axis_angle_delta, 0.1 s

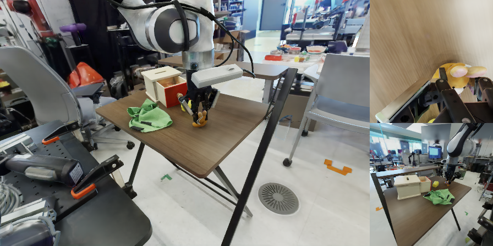R 663 -89 34, 0 0 -100, -96 28 1, 32. Camera 287 -451 335, 55 65 -52, 72 -68 -9

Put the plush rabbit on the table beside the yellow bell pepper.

position: -0.1 0.1 0.3; gripper: 0.0
